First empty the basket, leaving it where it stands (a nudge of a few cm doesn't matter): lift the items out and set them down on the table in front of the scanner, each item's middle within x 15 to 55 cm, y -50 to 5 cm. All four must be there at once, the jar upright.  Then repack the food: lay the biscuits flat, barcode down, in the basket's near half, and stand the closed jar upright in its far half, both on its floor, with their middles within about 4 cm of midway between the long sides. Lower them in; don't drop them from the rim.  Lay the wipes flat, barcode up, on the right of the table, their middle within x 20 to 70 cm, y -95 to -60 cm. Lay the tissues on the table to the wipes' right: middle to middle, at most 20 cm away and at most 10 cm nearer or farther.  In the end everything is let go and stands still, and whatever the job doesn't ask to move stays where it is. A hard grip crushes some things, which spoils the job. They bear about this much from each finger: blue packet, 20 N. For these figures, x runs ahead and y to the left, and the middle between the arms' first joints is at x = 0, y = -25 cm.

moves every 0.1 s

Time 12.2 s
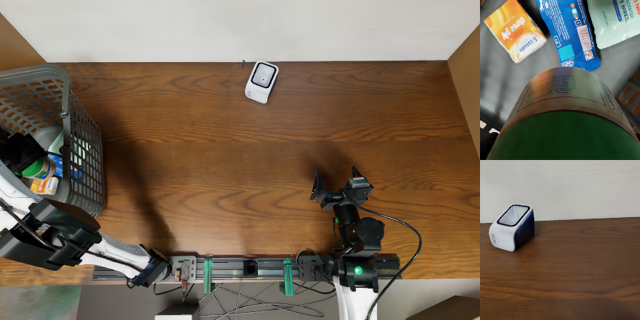C570 R561672307491508599600502509097 L366658306482597518570500571067

L521413523519511519500
L519433513515508514500
L528436511514510514500
L536437512514511514500
L544442514514513513500
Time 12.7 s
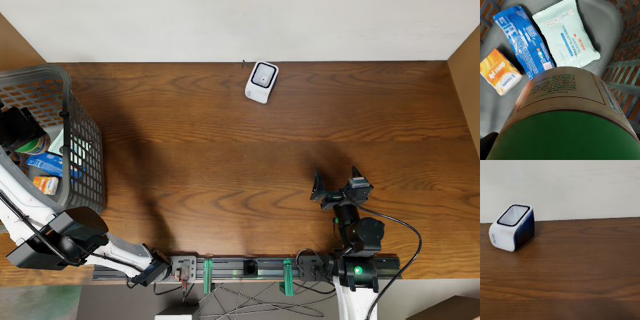C570 R561672307491508599600502509097 L375640316473590534579500561067

L547448509512512512500
L546456506510511510500
L532467501508507508500
L531476500506506505500
L534482501504506504500
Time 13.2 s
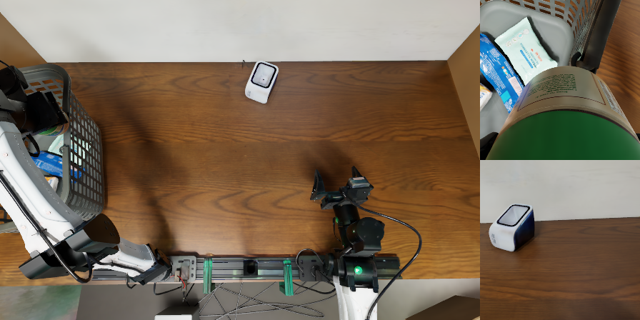C570 R561672307491508599600502509097 L390632322475586544588501548067

L542487503503507503500
L532488498503505503500
L528495497501504502500
L528501499499505502500
L533506502498506501500
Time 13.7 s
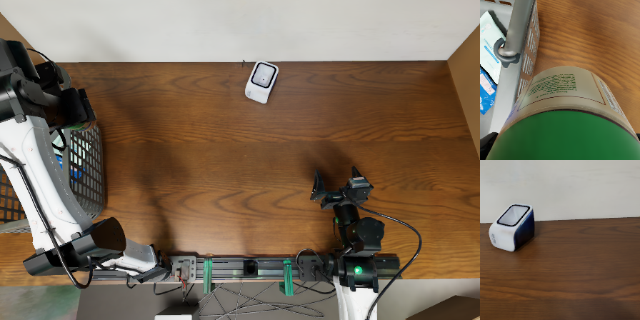C570 R561672307491508599600502509097 L404636327482589542593502537067

L524500500500504501500
L520503500500504501500
L520510502498505501500
L525517505496507501500
L518509504499504501500
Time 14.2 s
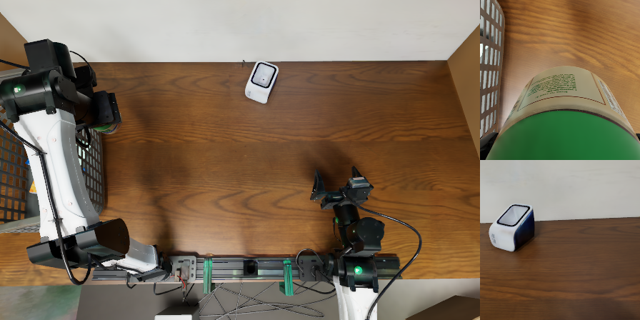C570 R561672307491508599600502509097 L415644330488592536596502527067

L516513505498504501500
L516520507496504500500
L521528509494506499500
L514520507496504500500
L514520506497504500500
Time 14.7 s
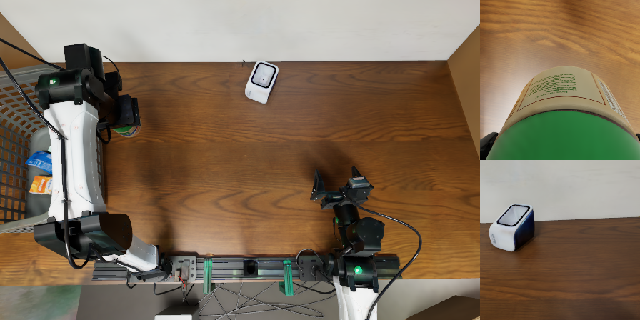C570 R561672307491508599600502509097 L423654333492595529598502519067

L517521507497505500500
L521528508495506499500
L515521505496505499500
L514522505497504499500
L516523506498505500500
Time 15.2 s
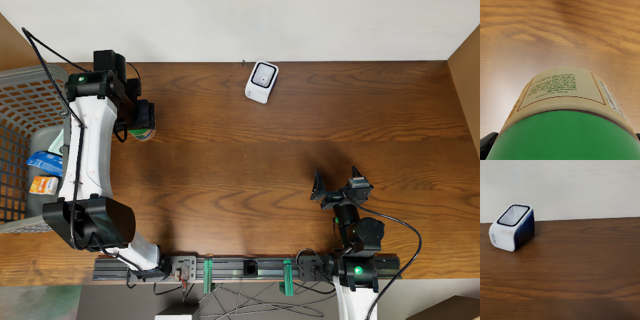C570 R561672307491508599600502509097 L429666337495597522599502512067

L521530507496506499500
L516523503496505499500
L515523503497504499500
L516524505498505499500
L521531506496506499500
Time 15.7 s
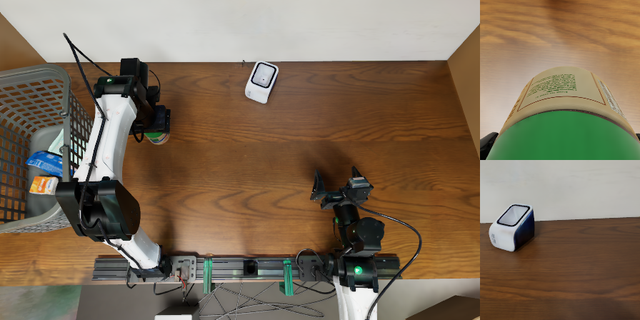C570 R561672307491508599600502509097 L436678339497599515600502505067

L516524502497505499500
L514524502498504499500
L513525503499504499500
L516532503498505499500
L513526500497504499500
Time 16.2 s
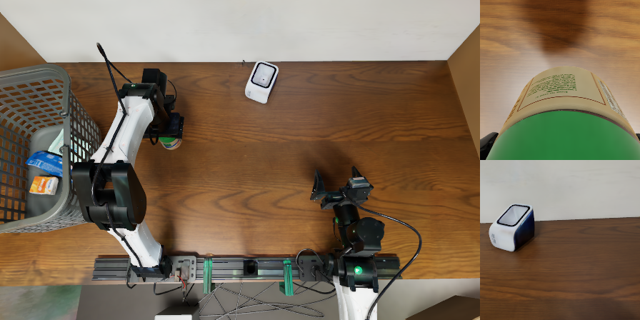C570 R561672307491508599600502509097 L442692341499600509600501499067

L509522498498503499500
L505517500
L505517500
L505516498
L504513498
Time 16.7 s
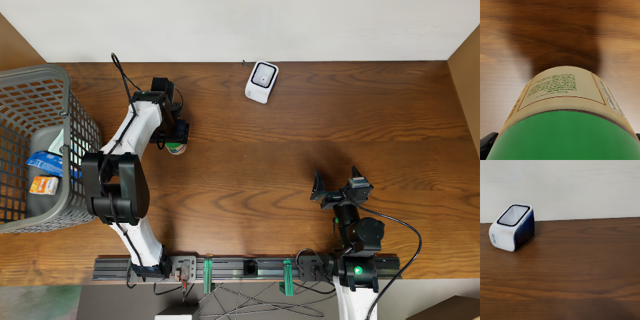C570 R561672307491508599600502509097 L443701341499600508600501497067

L503507499
L503505499
L503504500
L503505500
L503506499
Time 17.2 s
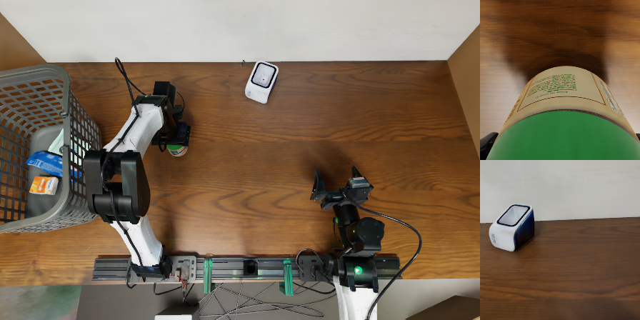C570 R561672307491508599600502509097 L444705341499600508600501497067

L502507499
L502505499
L502502499
L503499499
L502498500
L502498500
L503498500
L503498500
L502498500
L502498499
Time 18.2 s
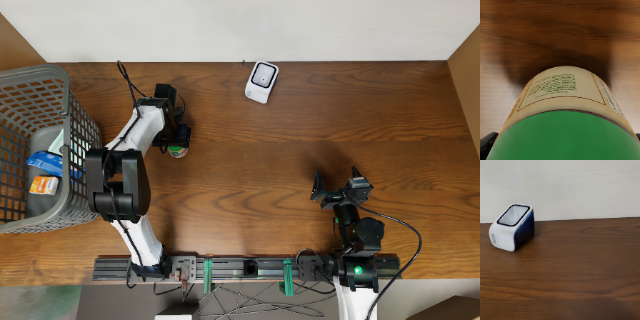C570 R561672307491508599600502509097 L444707341499600507600501497067

L502498499501501499522
L502498499501501499522
L502497499501501499512
L501496501
L501495501
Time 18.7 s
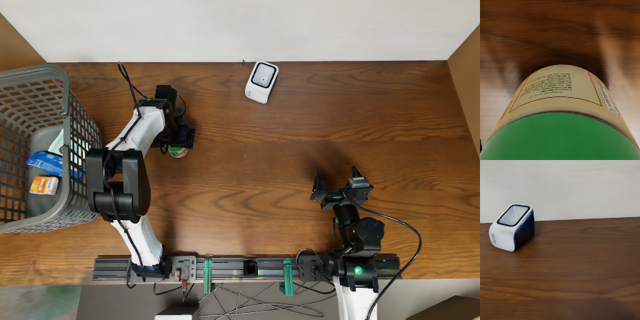C570 R561672307491508599600502509097 L444708340500600507600500497088

L500495501
L500482508504500500500
L501469514506500500500
L501448512506500500500
L500430510507500500500
L494422505508499500500
L488422501509497500500
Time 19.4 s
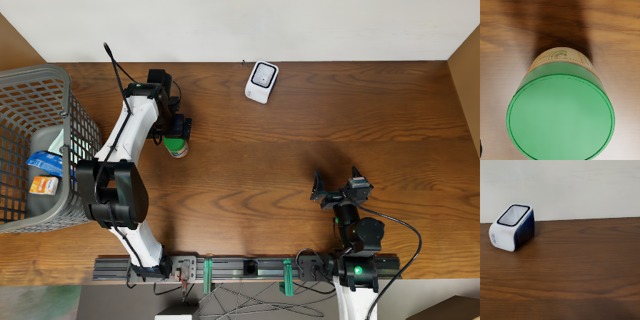C570 R561672307491508599600502509097 L444689340500600509600500497088

L476430495511493501500
L464436492513489501500
L455438490515486502500
L453437491517484502500
L453437491519483503500
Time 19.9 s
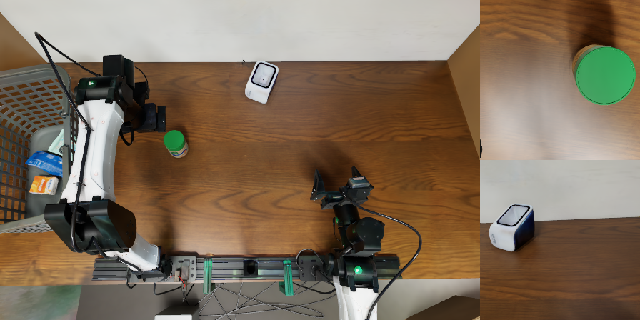C570 R561672307491508599600502509097 L431665335498597525599500511088

L453438490519482503500
L452442488517481503495
L451445488516480503495
L448452488514478502490
L446457488513477502490
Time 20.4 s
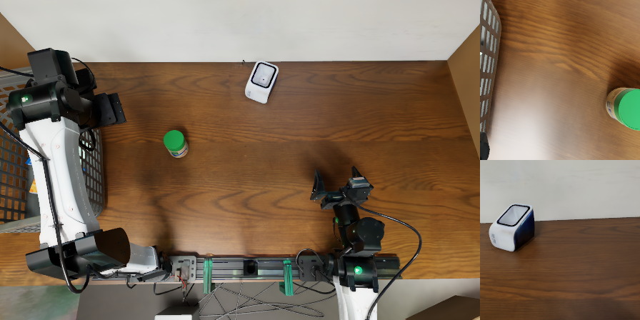C570 R561672307491508599600502509097 L411645331486589543593497535078

L448468490510478500490
L451478492508480499490
L454485494505482498492
L455494498503483497500
L453501500501483496500
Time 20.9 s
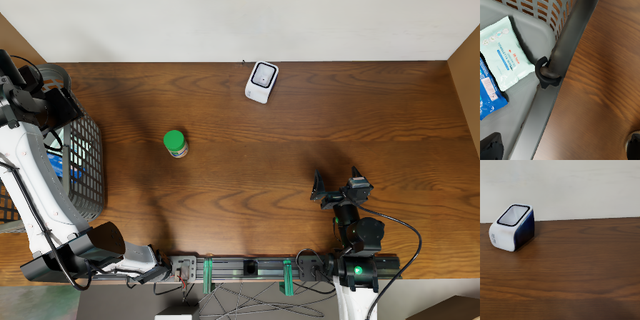C570 R561672307491508599600502509097 L392637327474585547582493557065

L453505500500483494500
L466504500500487495500
L467507501499488495500
L464509501498487495500
L455514501497485495500
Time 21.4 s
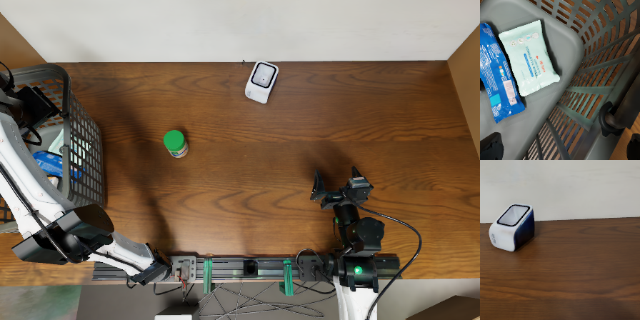C570 R561672307491508599600502509097 L378639327472587541571490570065

L466513501497488496500
L468518500497489496500
L467521499496488496500
L461527497495486495500
L470524498495489496500
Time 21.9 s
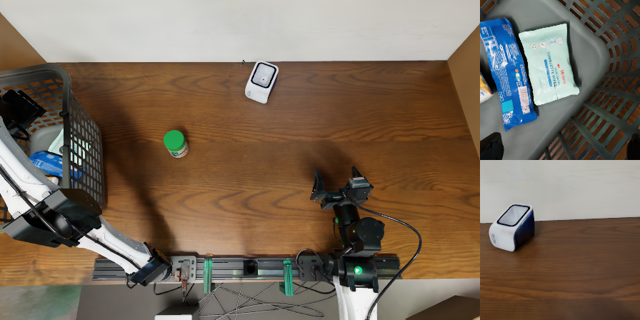C570 R561672307491508599600502509097 L366648328474591533560489579065

L472527497495490496500
L472528496495490497500
L467534494494488497500
L471528495495490499500
L473531495494491499500
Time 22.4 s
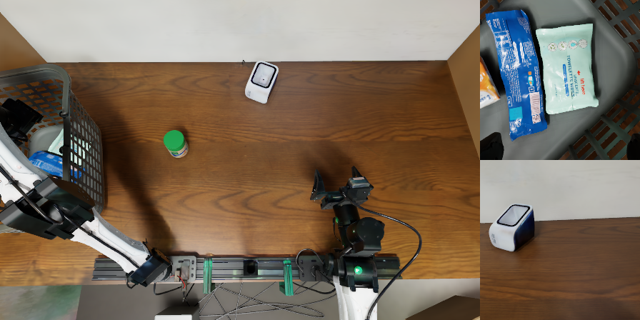C570 R561672307491508599600502509097 L359657327475593527552490585065

L473536493493491498500
L470547491491490497500
L476543490491491497500
L478543489491491497500
L478542490492491498500
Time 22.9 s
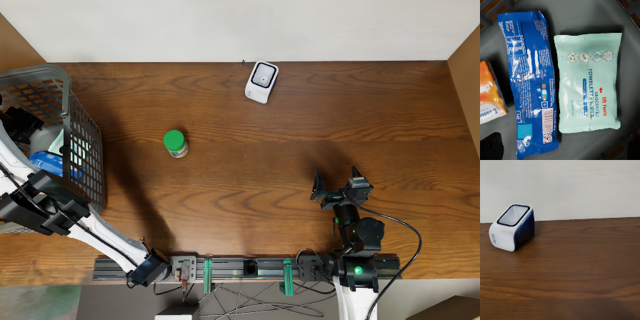C570 R561672307491508599600502509097 L352668327475595520546493588065

L476546489492491498500
L480544488492492497500
L483540489493494497500
L485534491495495499500
L487531492495495499500
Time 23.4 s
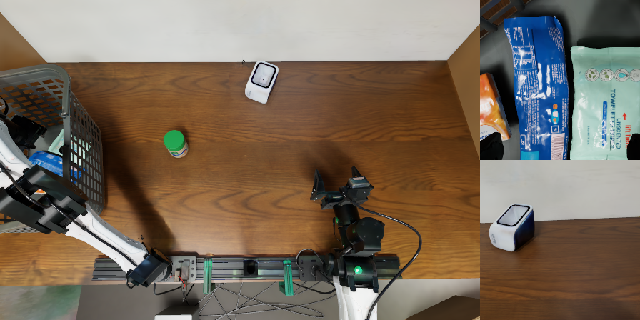C570 R561672307491508599600502509097 L347679326476596516542495591065

L489530490494495498500
L489527491495496499500
L489526491495496499500
L490526491495496498500
L490524492495496499500
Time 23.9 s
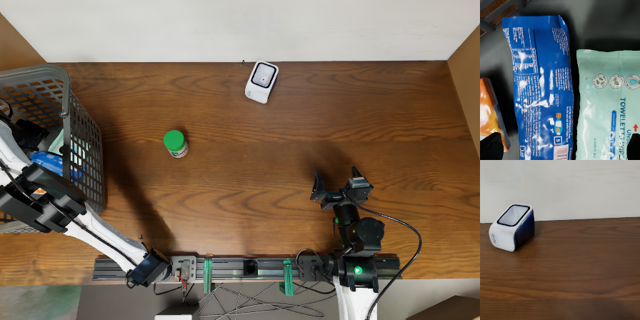C570 R561672307491508599600502509097 L346684326476596515541496591065

L490525491495496499500
L491524491495496499500
L492521491495496498500
L492519491495496498500
L492517491496496499500
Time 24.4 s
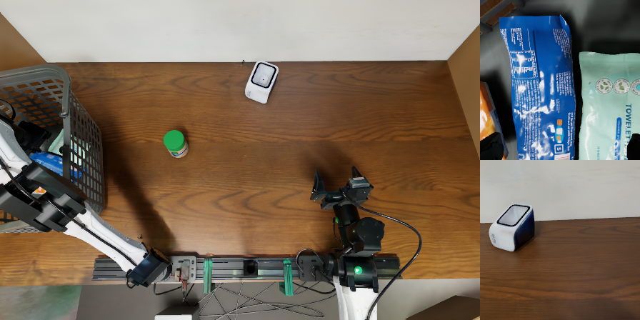C570 R561672307491508599600502509097 L345687326476596514541497591065

L492515491496496499500
L492514491496497499500
L492513491496497499500
L494511492497497499500
L496506496
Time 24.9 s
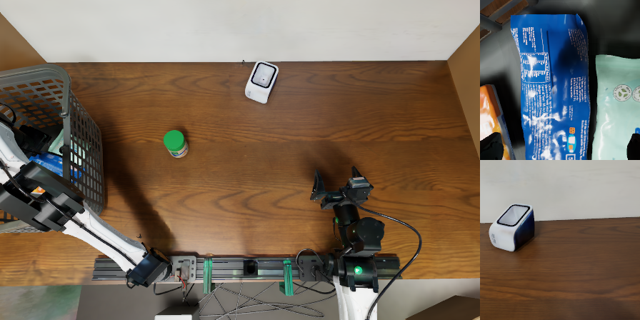C570 R561672307491508599600502509097 L344690324477597511539499592065

L499501499
hold
hold
hold
L505512497500498500500
L510524493500496500500
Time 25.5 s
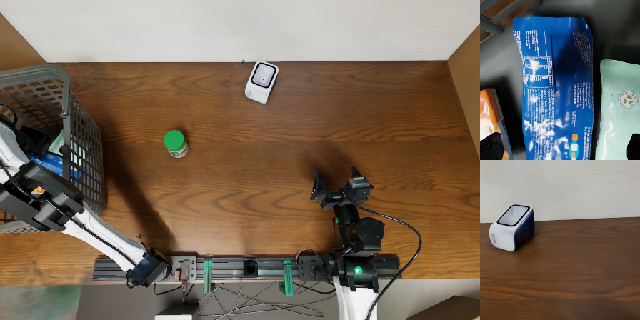C570 R561672307491508599600502509097 L343694323477597510537499593065

L512520492499497499500
L508509495501498501500
L500501503504498504500
L501504502503499503500
L501501501502499503500
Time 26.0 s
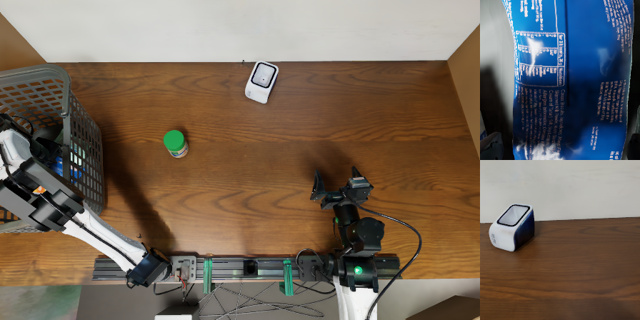C570 R561672307491508599600502509097 L345705321478597507533500594065

L499500502502500503500
L499501503
L499501504
L499504503
L499507502
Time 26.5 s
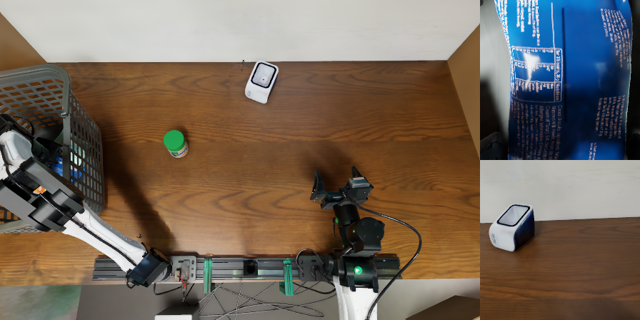C570 R561672307491508599600502509097 L344706322476597509533500594065

L500507502
L500510501
L499510502
L500509501
L500506501
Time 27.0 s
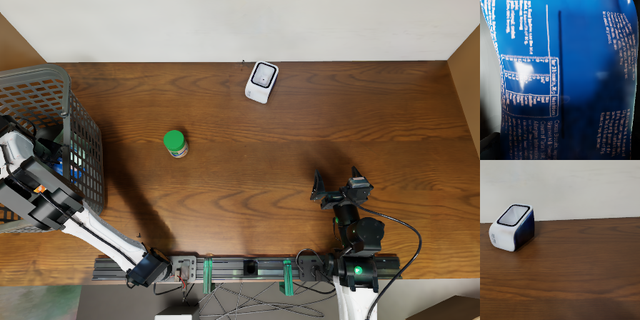C570 R561672307491508599600502509097 L343709323476597508533500594065

L500503501
L500502501500500500495
L501503501500501500495
L500502501501501500494
L501501501501501500494
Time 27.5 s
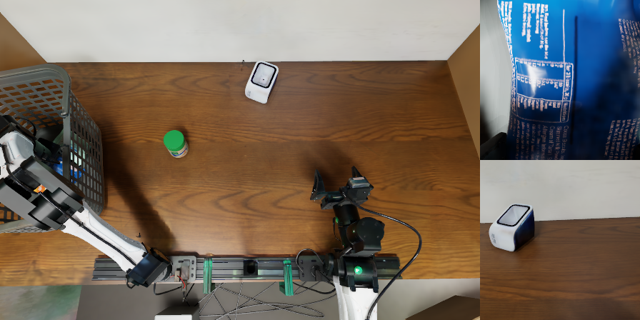C570 R561672307491508599600502509097 L343709323475597509533500594059

L502502500500500499495
L502502499
L502502500
L502502500
L502502500
L502502499
L502502500
L502501500
L502501499
L501501499
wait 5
R496498500499497503500 L496487503501500502495
R492497501497495506500 L492473507503500504508
R492497501497495506500 L491473509504500504500
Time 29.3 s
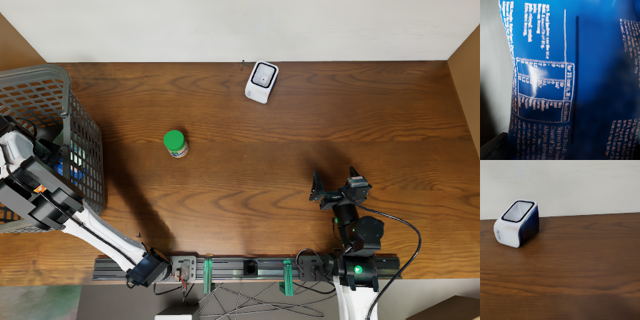C570 R560674307488510599599505512097 L344709322478597507533501594057

R490491500498494507495 L489459511506501505500
R489485500499493509495 L491447511506501506500
R487483500498492511495 L492438510507501506500
R490486501498494509495 L490444511508501507500
R488486500499493509495 L495440510510502507500
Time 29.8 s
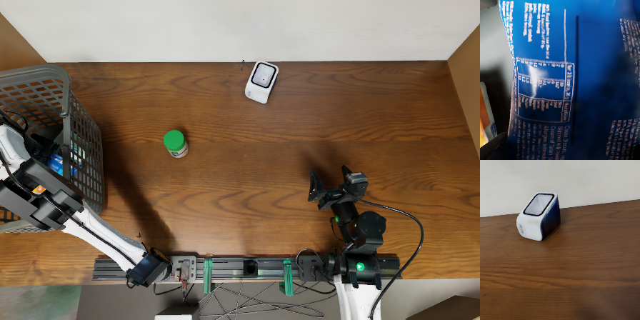C570 R556673308479514597597515519089 L344700322480598506533501594057

R488485501498493510495 L503434507512503506500
R486484501498492511495 L507424506514504506500
R490486501499494508500 L501428509514504508500
R493488500500496506500 L496438509513503509500
R492487500499495507500 L498439505514504507500
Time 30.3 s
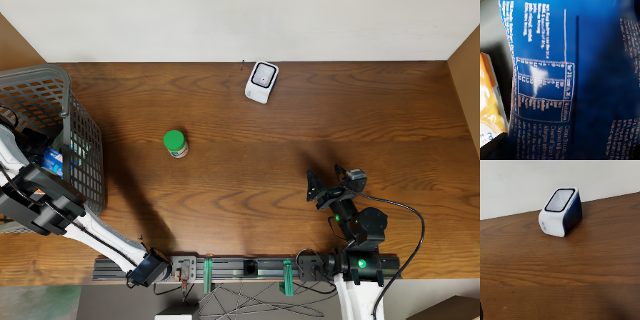C570 R552671308470516594593525525083 L349690322483598513535494593057

R489485501498493509500 L502433499516505504500
R487484501497492510500 L504421498519506504500
R490486500498494508500 L499427503518505508500
R493487500500496506500 L498438507515504509500
R492487501499495507500 L501439505515505507500
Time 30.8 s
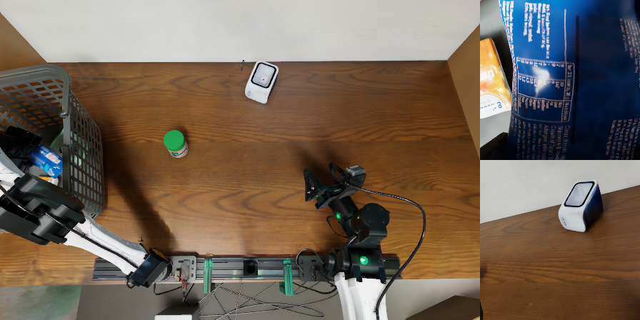C570 R549670308462517591589535531083 L351678319488597523537483591057

R489486501498493509500 L502433500517505505500
R487485501497491510500 L501423497521506506500
R490485500498493508500 L500428499519505508500
R489485500498493509500 L507426500520506508500
R488484500497492510500 L514426501521507506500
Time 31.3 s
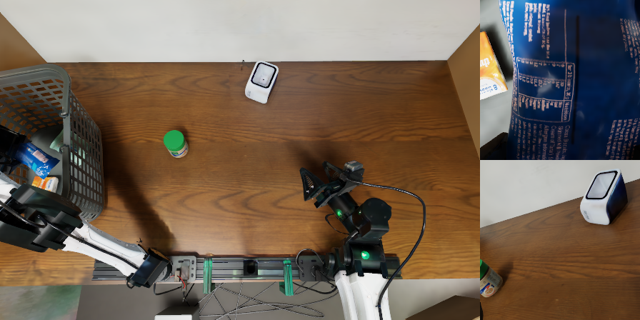C570 R545668308453517586582545536083 L352665317493593536537469587057

R486484500496491511500 L517423499523507505500
R489486500497493509500 L513430500521506507500
R489485500498493509500 L520432501520506507500
R488485500497492509500 L530435502520507506500
R486484500496491511500 L536433502521508505500
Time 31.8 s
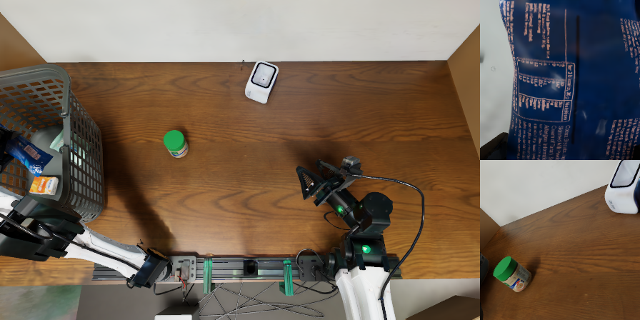C570 R541665308443516581573556540083 L358651316498585552539453579057

R489486499497492509500 L531441500518507505500
R489486499497492509500 L535451500516507502500
R487485499497491509500 L540460502515507500500
R486483499496491510500 L547461502515508499500
R489485499497493508500 L540461502514507502500
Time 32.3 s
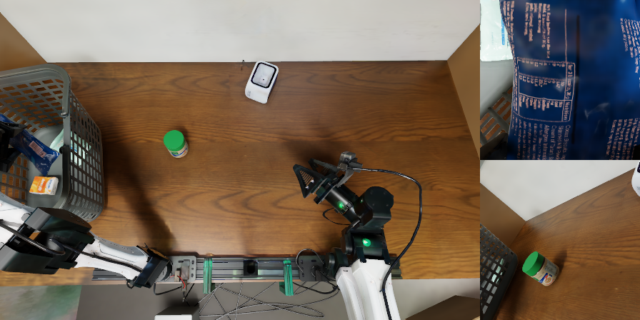C570 R538663308435514575562566542083 L370641315505578563540441570057

R489485499496492508500 L542463504515507502500
R487485498496491509500 L547468506514508500500
R485484498496490510500 L553470507514509498500
R488486498497491508500 L542470506513507500500
R488486498496491508500 L543471505514507500500
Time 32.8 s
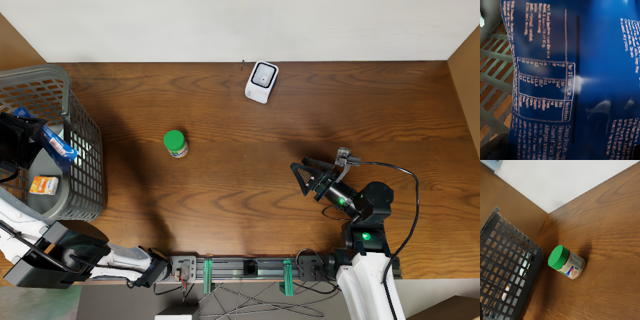C570 R534660308427511568551575543083 L385638317514571569541432561057

R487485498495490509500 L546474504514507499500
R486483497495490510500 L554476504514509498500
R488486497496491508500 L544475503513507499500
R488486497495491508500 L544476503513507499500
R488485497495491508500 L546478503513508498500
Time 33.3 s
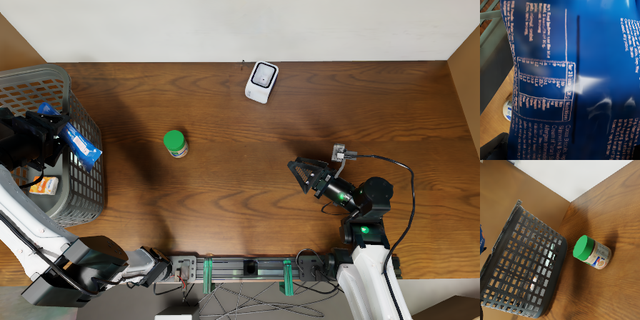C570 R530657307420507560539582542083 L400637319524564574541425552057

R486484497494490509500 L553480502513509496500
R489486497495491508500 L542478500512507497500
R489487497494491508500 L543478499512507497500
R488486497494490508500 L546480500513508496500
R487484496494490509500 L553482499513510495500
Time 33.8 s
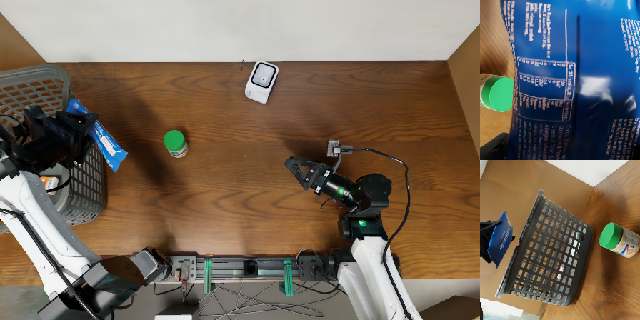C570 R526654306414502551526588540083 L416637321534555576541418541057

R489486497494492507500 L543480497511508496500
R489487496493491507500 L543480496510508495500
R489486497494491507500 L545482497511509495500
R487484497493489508500 L552484495512511494500
R490487497493491506500 L542482494510508494500
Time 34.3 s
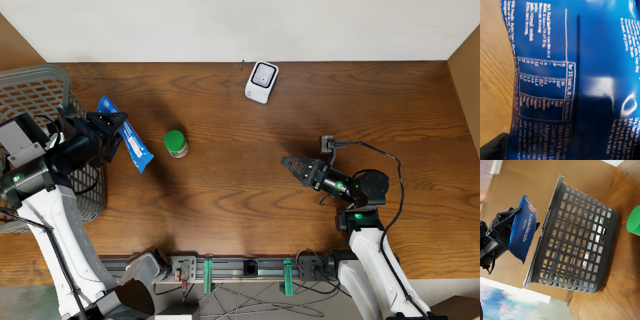C570 R523651306409498541513593535083 L432637322546546576539413529057

R489487497492491506500 L542482492509508493500
R488485496493491507500 L544483493510509493500
R487484496492490508500 L550485492510511492500
R490488498492492506500 L540484491508509493500
R489489498491492506500 L539485490508509493500
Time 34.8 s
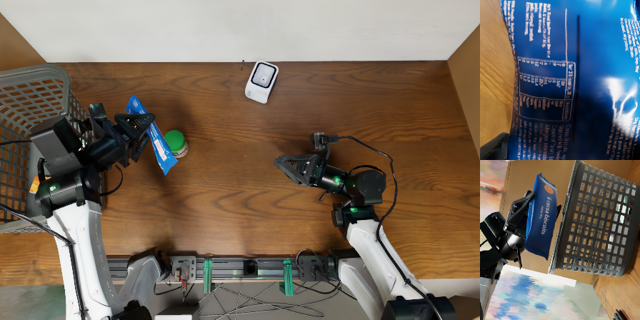C570 R519648304405493531502596528083 L447637322557536574534408518057

R488486497492491506500 L542485490509510493500
R486485497491490507500 L549485488510511492500
R489488499492492506500 L537485489507508493500
R486488499491492506500 L535487489506507493500
R483486499490491506500 L536487490508507493500
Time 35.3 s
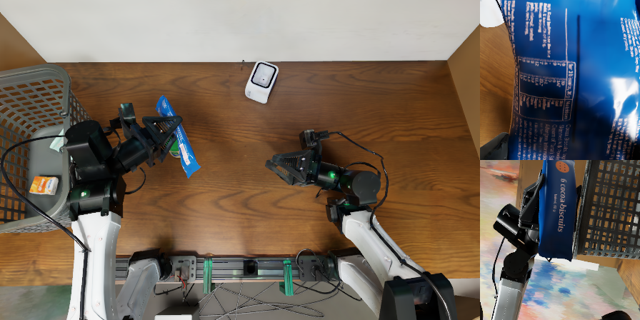C570 R514644302403488521492598520083 L464638321570524567528404506057

R482484500491492506500 L539487489508508493500
R485486501492494505500 L532487490507506493500
R484488504494497504500 L526486492507505494500
R484489506497499503500 L521486492506503495500
R485489507499501503500 L518485492506503496500
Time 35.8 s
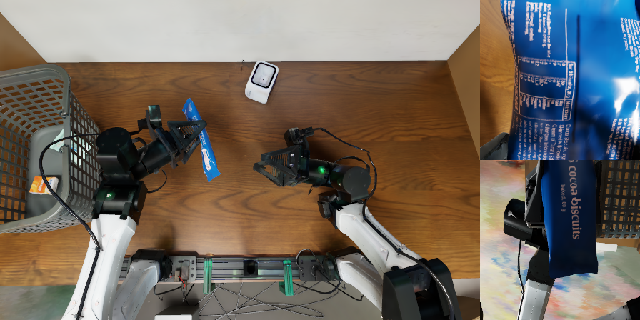C570 R507641301402486512487599511083 L477639319578516560521402499057

R487491508500502503500 L514485493507502496500
R489491509501503502500 L511484494507501497500
R490492509501503502500 L510485494506501497500
R491491508502503502500 L509484494507501497500
R491492508503503501500 L509485495507501498500
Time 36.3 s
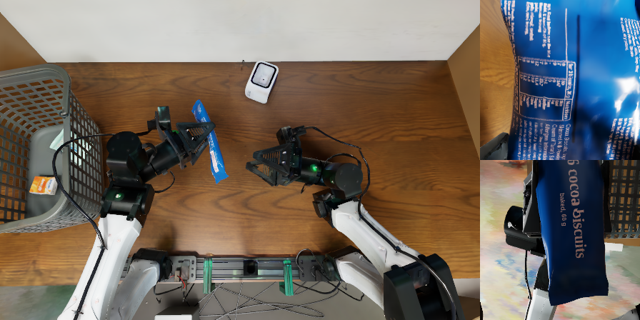C570 R503640301402485512486599508083 L482639318581512558518402496057

R492493508502503501500 L509486495507502498500
R493493507503503501500 L507485496507501498500
R496493507503502501500 L504486496506500498500
R497494506503502501500 L502487497505500499500
R498494506503502501500 L501486497505500499500
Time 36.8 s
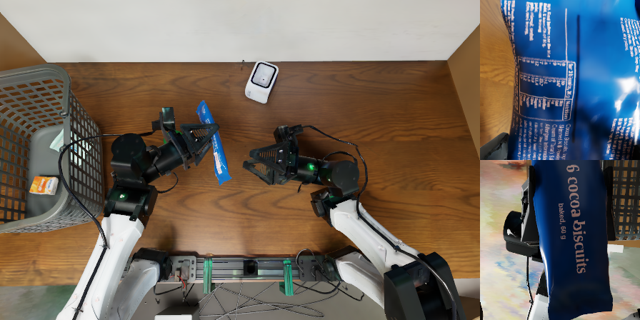C570 R501640302402485512486599508083 L484639318582511556516401495057

R498494505503502501500 L501485497506500499500
R498494505503502501500 L501484497506500499500
R498495504502502501500 L501486496505500500500
R499497503 L500488496504500500500
R500499502 L500488497504499500500
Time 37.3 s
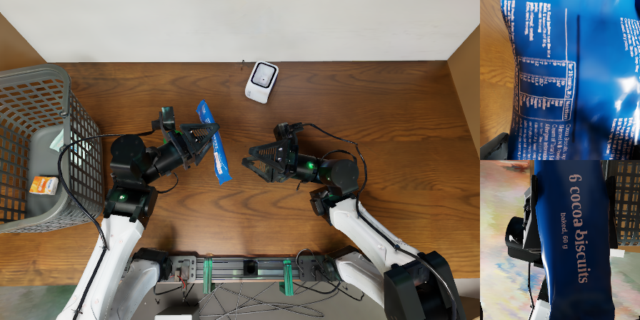C570 R501638303402484514485598510083 L484637317582509557516402493057

L500490498503500500500
L500493500
L500494500
L500495500
L500497500
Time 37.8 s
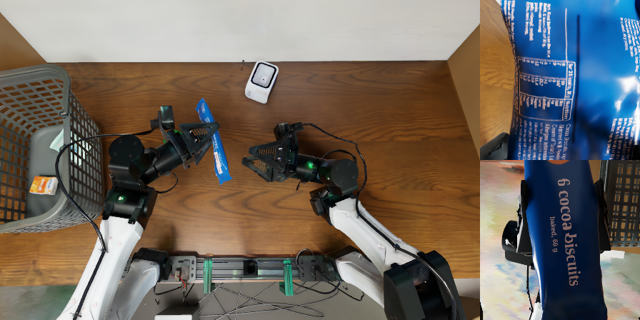C570 R501638303402484514485598510083 L484635317582508557516402491057

hold
hold
hold
R487500501
R475500502
R469498505
